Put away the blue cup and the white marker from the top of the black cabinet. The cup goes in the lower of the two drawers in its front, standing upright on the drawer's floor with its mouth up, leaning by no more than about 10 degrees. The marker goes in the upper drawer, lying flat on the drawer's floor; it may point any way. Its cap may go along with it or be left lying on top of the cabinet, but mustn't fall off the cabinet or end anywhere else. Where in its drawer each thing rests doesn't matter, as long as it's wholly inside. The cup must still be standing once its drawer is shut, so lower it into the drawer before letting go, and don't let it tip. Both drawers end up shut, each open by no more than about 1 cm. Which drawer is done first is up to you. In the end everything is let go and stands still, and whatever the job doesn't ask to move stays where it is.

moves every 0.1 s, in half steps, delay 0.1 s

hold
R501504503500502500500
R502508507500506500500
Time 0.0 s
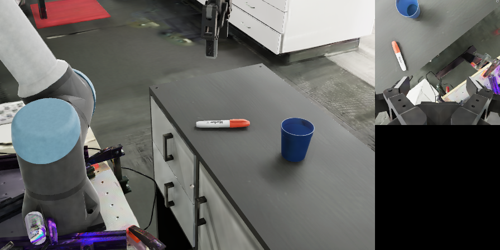C534 R520595456501600501472501404085

R504514512500510500500
R505522519499516502500
R505530526497520501500
R505538530497524501500
R505546536497530501500
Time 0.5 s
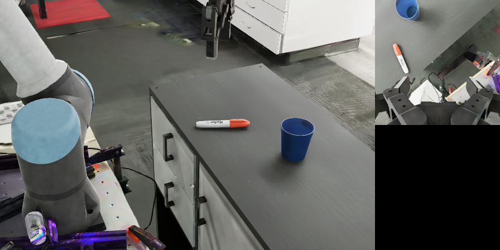C534 R521597459501600500465501406085

R504552540497534501500
R503558546497538501500
R501562552496540500500
R499568558496544500500
R496572561496546500500
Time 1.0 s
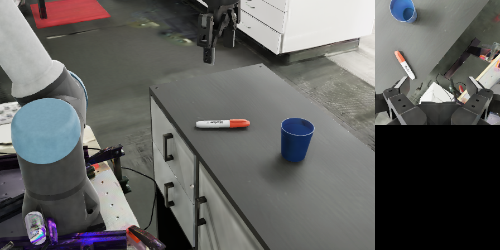C534 R522604466501600499448500414085

R492576565496550500500
R486580568496552500500
R480584572496554500500
R475588574494556498500
R470590576494558498500
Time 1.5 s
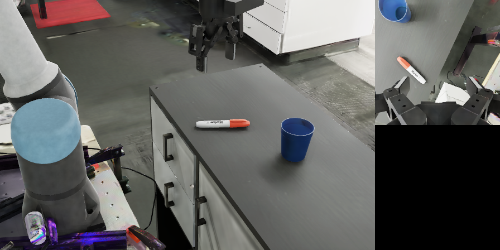C534 R521615476501600496427498431085

R464592576495560496500
R459594576495562496500
R454596574496562494500
R447596574496562494500
R442596572496562494500
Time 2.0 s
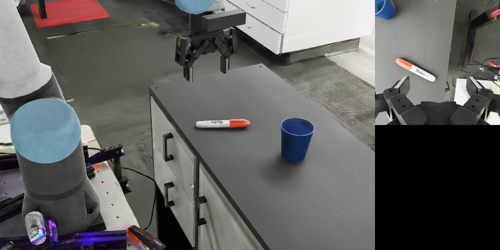C534 R516629488502600494409500458085

R437594568497562492500
R432594564497562492500
R427592560497560492500
R425590554497560490500
R422586551497558490500
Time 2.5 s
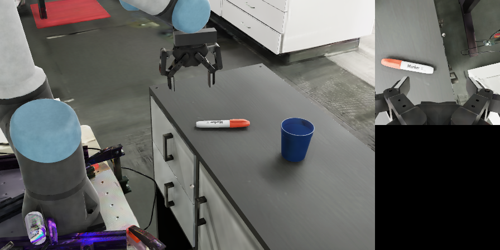C534 R506642498504600491401503489085

R420584546497556490500
R420580540497554490500
R420576535499554491500
R422572530500550489500
R423568526500548489500
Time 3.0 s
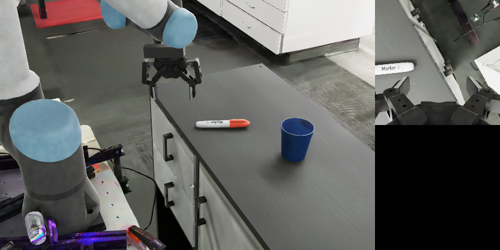C534 R495653505507599489402509518085

R425564520500546489500
R430560515501542492500
R435554511501538492500
R441548509500536494500
R446542507500532494500
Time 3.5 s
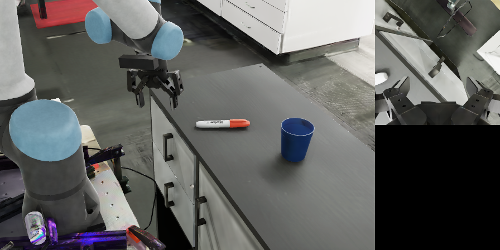C534 R485662508509599488409513539085

R454538503500528494500
R459532501500522496500
R468526500501516496500
R475520497501512498500
R484514498501508498500
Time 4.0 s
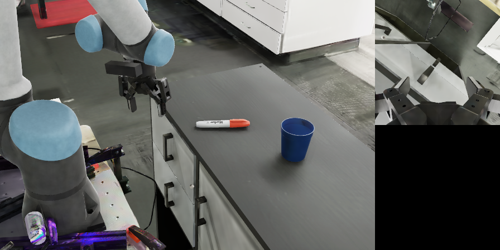C534 R479666509511599488415515550085

R489510496
R493506495
R493504495
R495504496
R495504496
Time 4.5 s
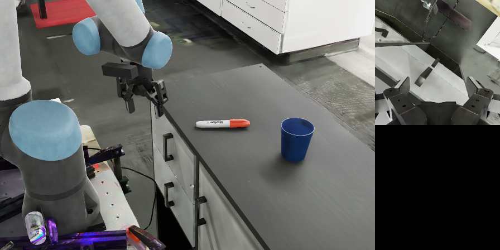C534 R478667509511599488416516552085

R497504497
hold
hold
hold
hold
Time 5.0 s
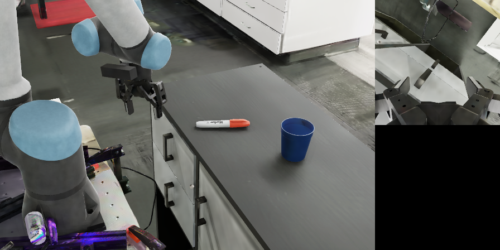C534 R478668509511599488416516552085

hold
R501510503497508497479
R500522504496516494479
R500532506495524491479
R499534508495526490480
R501538509495526490472
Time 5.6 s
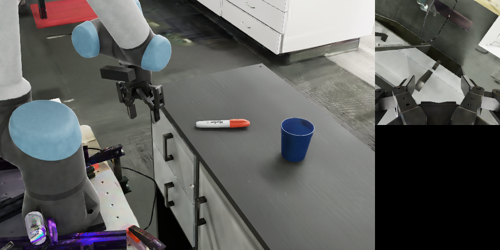C534 R478671509512598485420519557064

R500540511495526490478
R500544511495526490478
R500546511495526490479
R500542511495524490493
R502542511494524489500
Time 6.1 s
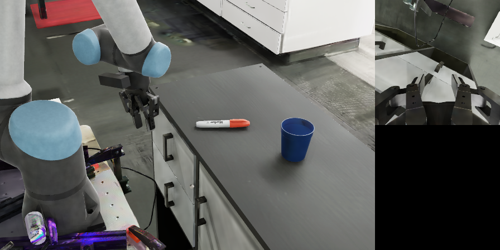C534 R477677510515597480430524567042

R502542511494524487500
R502544511493524484500
R503544510493524484500
R503536510494520487500
R503538510494520487500
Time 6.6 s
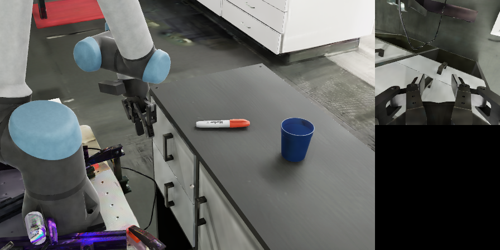C534 R477684511519595475440531574042

R503538510494518487500
R503542510493520484500
R502544511493520484500
R502546511493520484500
R503546510493520484500
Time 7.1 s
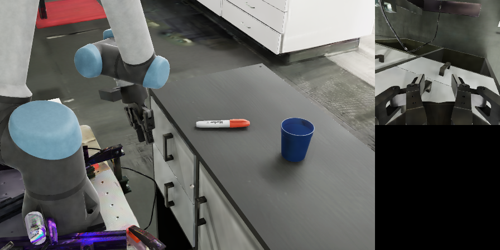C534 R478690512523592469451538578042

R505546510493522484500
R505548509493522484500
R505548509493522484500
R506548507493522484500
R507548505494516487500
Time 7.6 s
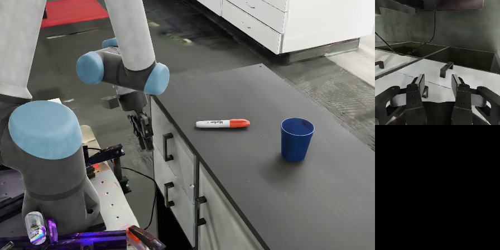C534 R478697513526589463463545581042

R508546501495512490500
R511546500497508492500
R511546500496506494500
R513548499498504495500
R513548499498504495500
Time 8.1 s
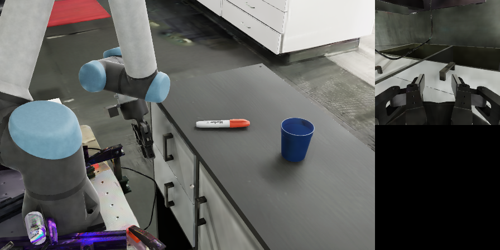C534 R479704513528587459469548582042

R513548499498504495500
R516548498498502495500
R517546496498502495500
R520546493
R520546493500502496500
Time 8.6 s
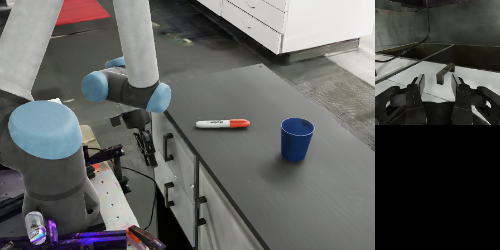C534 R481711512530586458471550582042

R521544491
R520542493500502496500
R520538493
R518536492
R518532492501500496500
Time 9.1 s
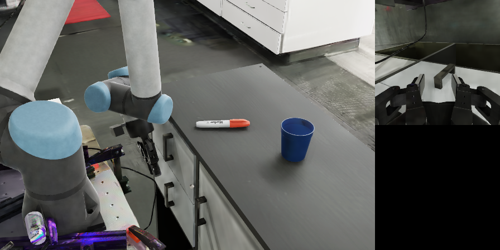C534 R484718511531585457473551582042

R518528492
R516524493
R516522493501500496500
R514520492
R512518492
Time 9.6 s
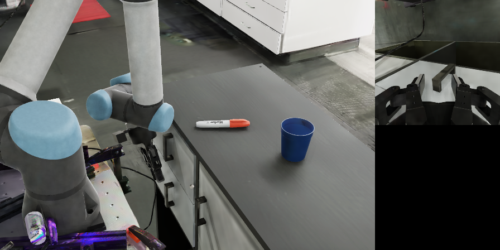C534 R486721510533585458473551582042

R511516494
R511516494
R510514495501500498500
R510512495
R508510497
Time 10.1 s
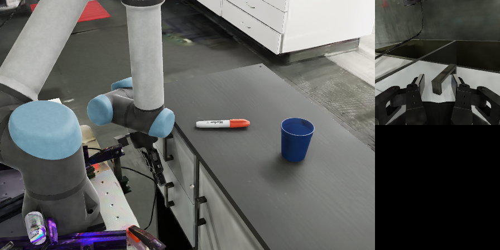C534 R487724509534584458474551582042

R508510497501502498492
R508508497501502498492
R508508497501502498492
R507508498
R507508498
